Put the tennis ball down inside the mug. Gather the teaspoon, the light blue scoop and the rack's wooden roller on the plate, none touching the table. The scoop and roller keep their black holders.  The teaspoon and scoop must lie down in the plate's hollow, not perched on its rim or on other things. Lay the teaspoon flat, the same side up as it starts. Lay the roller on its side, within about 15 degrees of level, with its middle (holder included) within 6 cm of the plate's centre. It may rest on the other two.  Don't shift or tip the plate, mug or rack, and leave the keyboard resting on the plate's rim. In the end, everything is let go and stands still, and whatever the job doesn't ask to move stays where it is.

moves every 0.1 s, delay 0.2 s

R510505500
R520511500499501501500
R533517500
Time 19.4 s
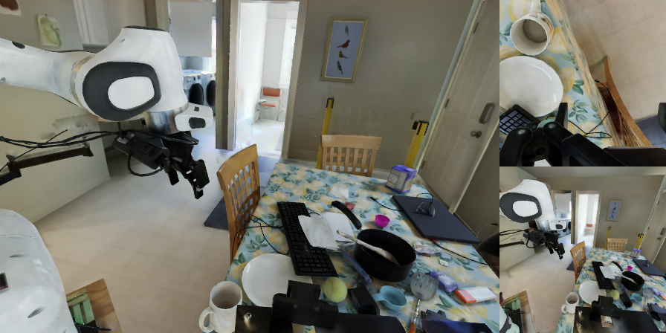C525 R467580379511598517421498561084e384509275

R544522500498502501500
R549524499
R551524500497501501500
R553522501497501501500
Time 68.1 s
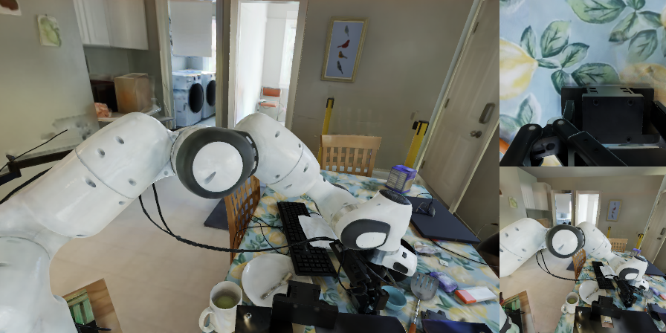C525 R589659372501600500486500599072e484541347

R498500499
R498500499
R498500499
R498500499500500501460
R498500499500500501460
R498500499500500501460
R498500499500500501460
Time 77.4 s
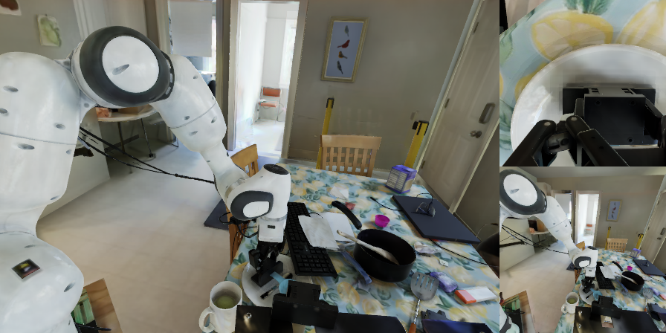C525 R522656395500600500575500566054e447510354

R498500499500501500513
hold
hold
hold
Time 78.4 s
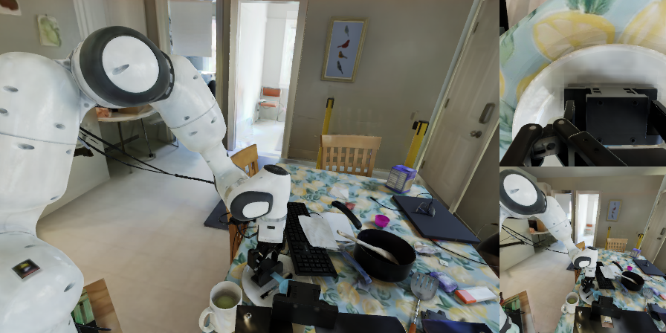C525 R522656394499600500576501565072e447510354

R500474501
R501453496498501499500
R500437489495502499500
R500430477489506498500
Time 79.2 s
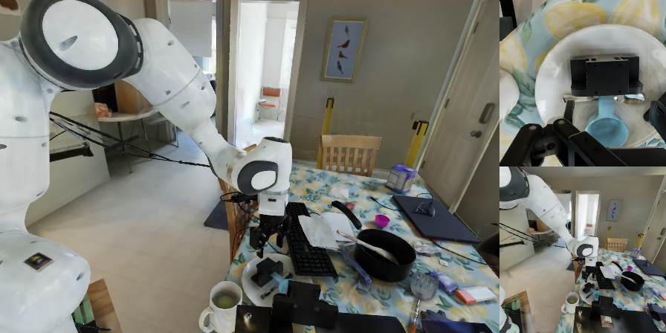C525 R523634390503599490580503559071e439501343

R508465458477516492500
R512466459476516491495
R514465460476516491500
R515464461476516491495
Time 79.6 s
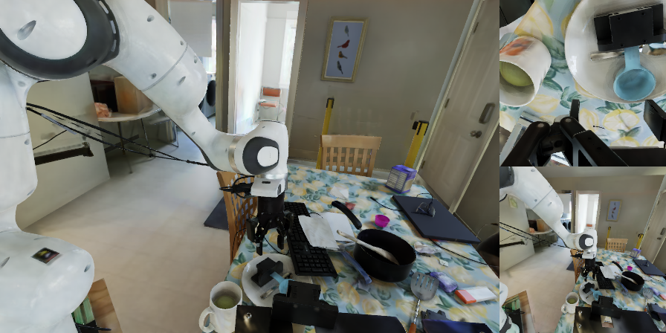C525 R522623377505594467590510542062e436498336

R517463461476515490500
R518463461475515490495
R518463461475515490500
R519464462474515490495
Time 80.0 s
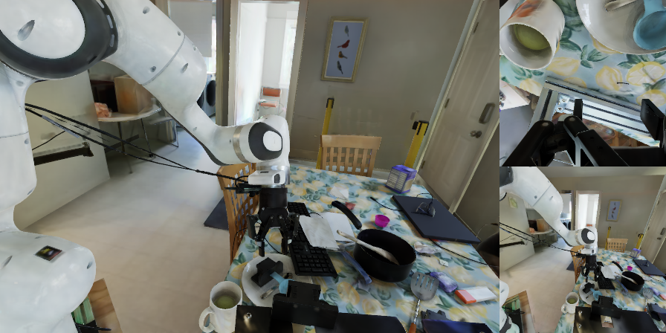C525 R523615366504587450596511527057e436498337

R519463462474515490500
R519464465475514490495
R518465467475513490500
R517470475479510492500
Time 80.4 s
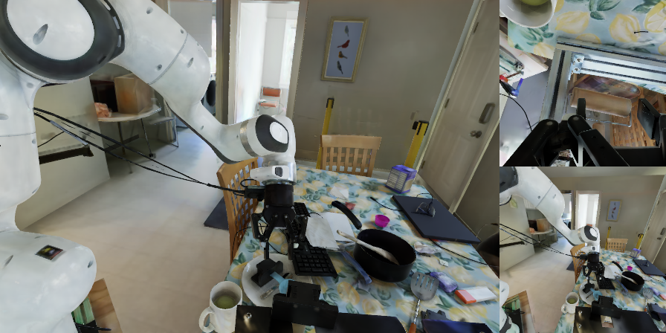C525 R524607354499574433599509509051e436500341

R516474481483508493500
R514480490488504495500
R513484495491502496500
R512486498493500497500
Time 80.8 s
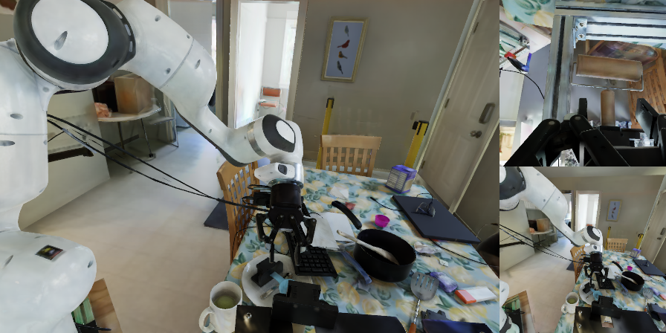C525 R526601346495562422600503496049e438502346

R511487499494500497500
R511488499495500497500
R510488499495500497500
R509491500496499498500
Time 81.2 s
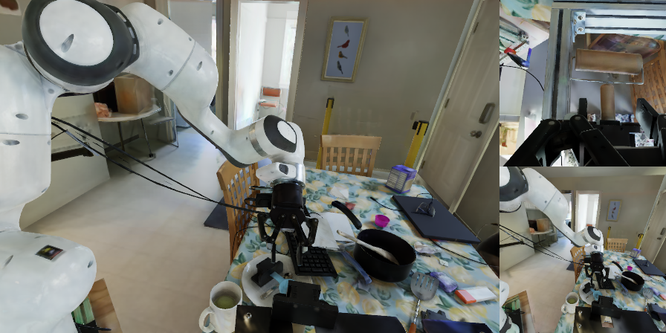C525 R527600346495560420600502495049e438503348

R506494500
R503497500
hold
hold
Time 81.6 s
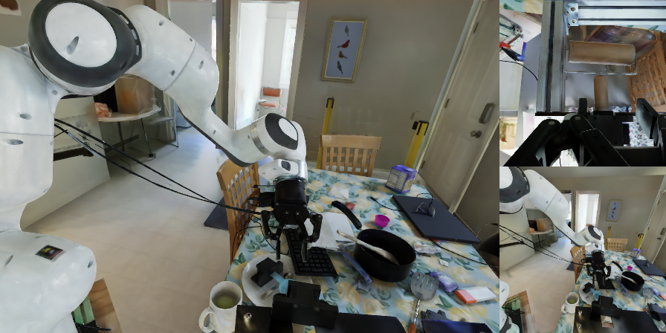C525 R529598346496557418600500495049e438504349

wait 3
R499504494498501501500
R500507488495503502500
R501514476489506502500
R503520468484508503500
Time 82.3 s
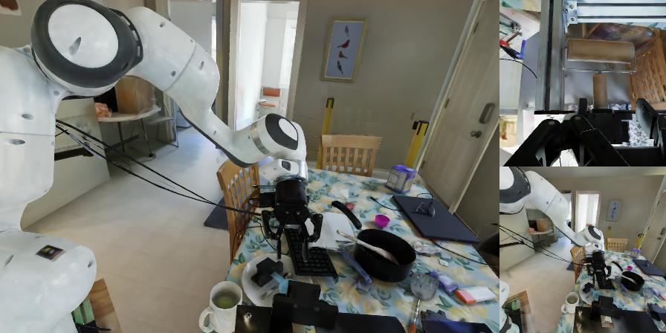C525 R529598345496556417600500495049e438505351

R506525461480509503500
R507527458477510503500
R506525459480509502500
R504522464485507502500
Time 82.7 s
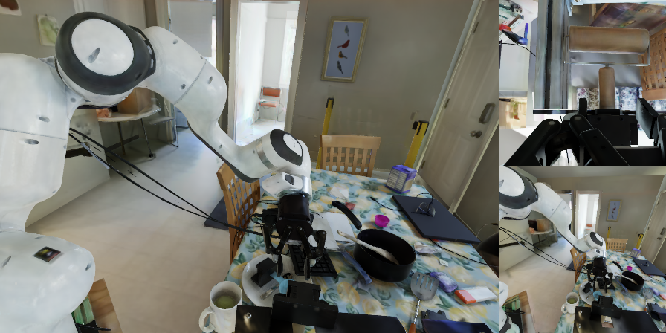C525 R529602334488541410599501487049e442511358

R502518470490505501500
R501514476494504500500
R501510483497503500500
R500508485
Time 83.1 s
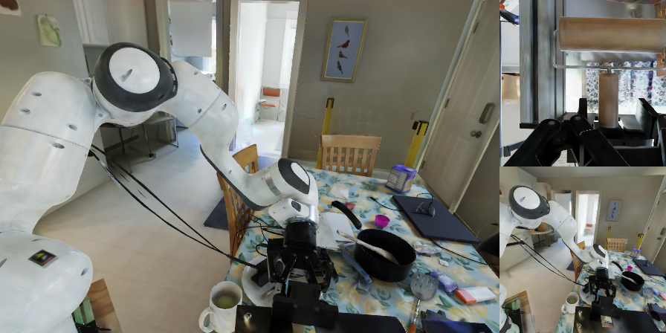C525 R529607324482528406598501482049e446519365

R499508485
R498508485
R498509485
R498510485
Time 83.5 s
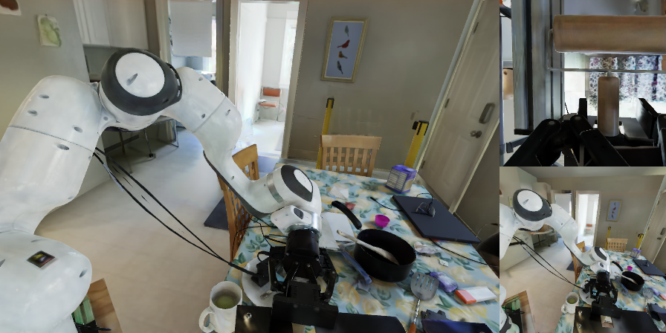C525 R529608320480524405598501479049e448521366

R498512486
R498513485502499498500
R499512488503499498500
R500512490503499499500
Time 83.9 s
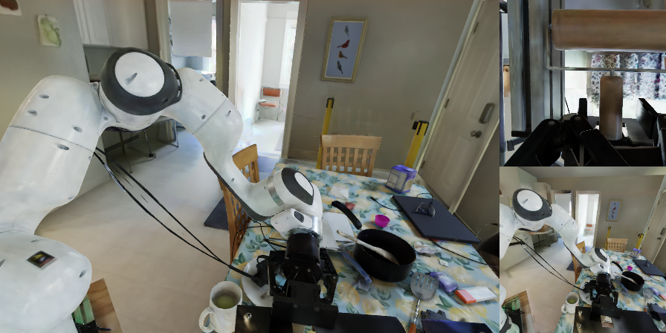C525 R528608318479523405598501478049e448521366

R500511493504499499500
R501510494504499499500
R501510495504498499500
R501510495504499499500
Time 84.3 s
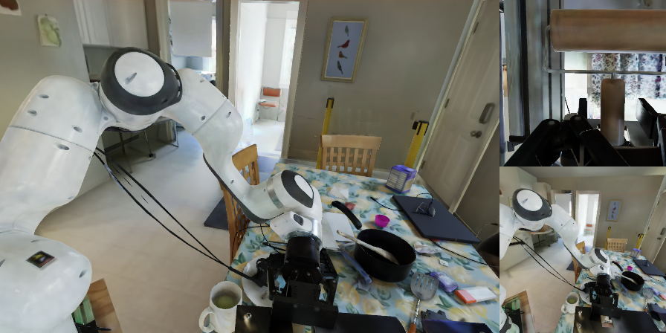C525 R528609316479522405598500478049e448521366

R499508495503499499500
R498505497
R498503499
R498502502
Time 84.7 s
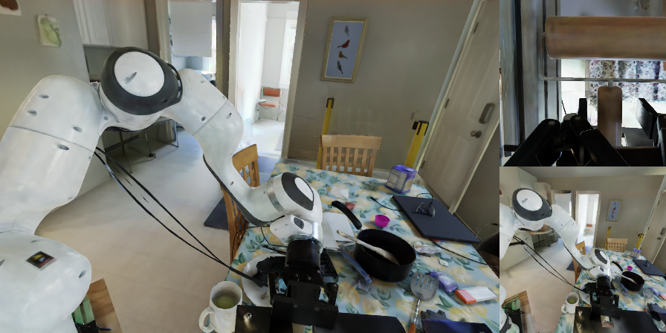C525 R529611315480524405598500479049e448521366

R499501502
hold
hold
hold
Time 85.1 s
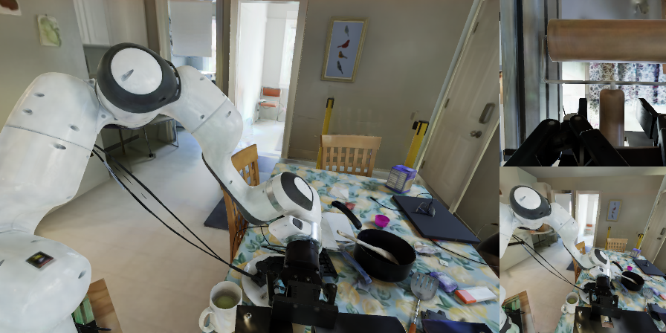C525 R528611315480526405598500480049e448519364

hold
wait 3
R500500500499500500460
R501500500499500500460
R501500500499500500460
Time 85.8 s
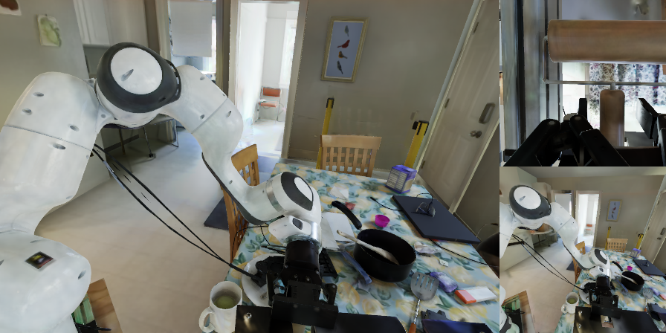C525 R528611315480526405598500480047e448519364

R500500500499500500464
R500500500499500500474
R500500500499500500477
R500500500500500500477
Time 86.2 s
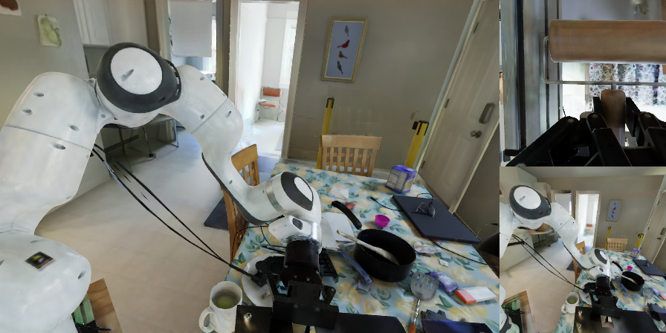C525 R528611315480526405598500480023e448519364

R500500501500500500477
R500500501
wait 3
R500495503
R500491506
R501490516
R501490525
R501487530
R499485530
R498484526
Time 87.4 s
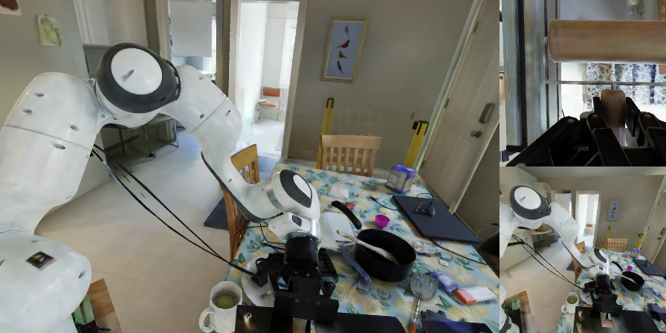C525 R529610319483526405598499482023e448519365

R498485521499503501490
R498486517499503502490
R497489512500503502490
R497488514500503502490
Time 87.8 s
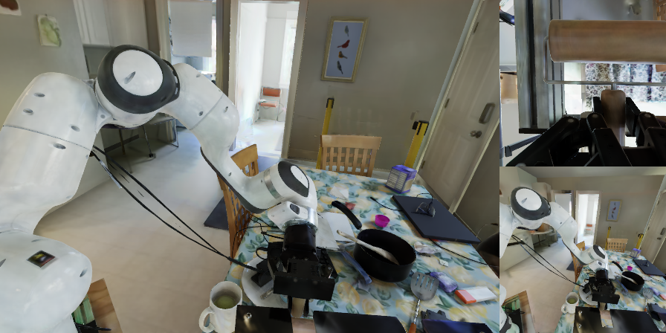C525 R530608325483526405598498482023e447520366

R497485516500503503490
R497486514500503503490
R497489512500502503490
R496492508500502503490
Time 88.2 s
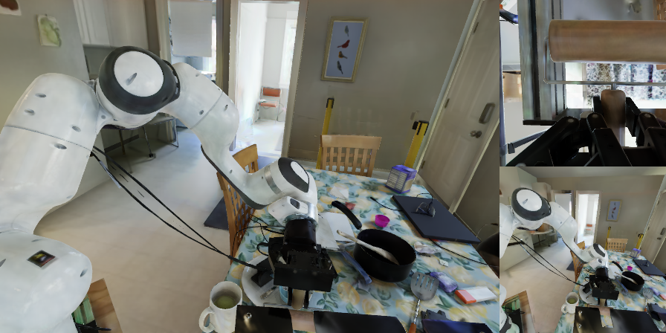C525 R530606328483526405598497482023e447520366

R495493505500502503490
R495494504500503503490
R495494504500503503490
R497495504500502503490
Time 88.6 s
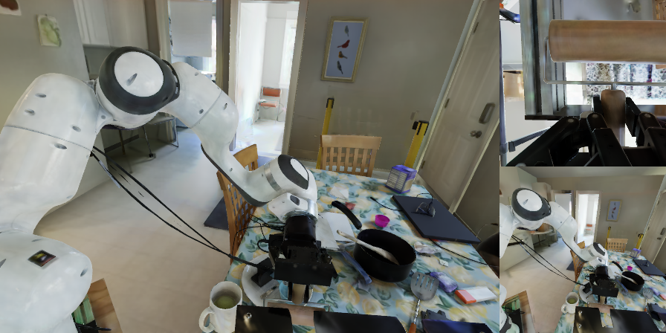C525 R530605329483526405598498482023e446520366

R499496503
R500498501
hold
hold
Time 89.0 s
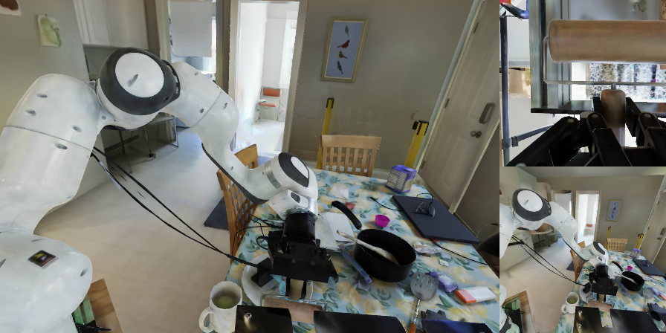C525 R529603330480525405598500480022e447521367

hold
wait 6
R501503504504498501490
R501505508508497502490
R502510516515494503490
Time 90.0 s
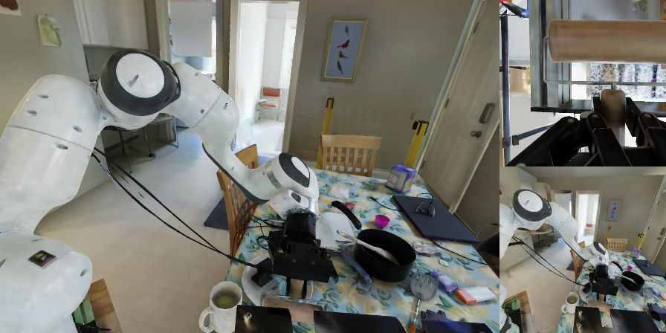C525 R529603330480525405598501479022e447521367

R503513522521491504490
R502515526526489505490
R499517528528489506490
R496519527530489507490
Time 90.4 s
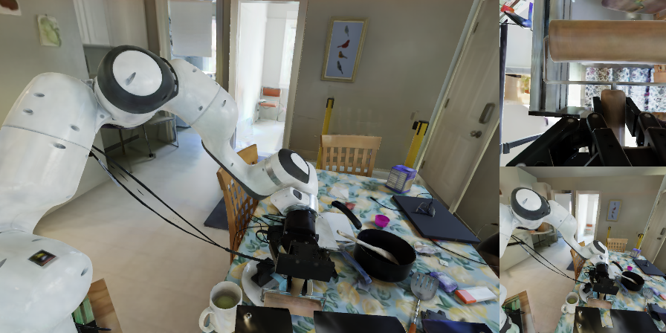C525 R530606334483534407599506484022e446519365

R494520527530488508490
R494521527530488508490
R494521527530488507490
R494521528530489507490
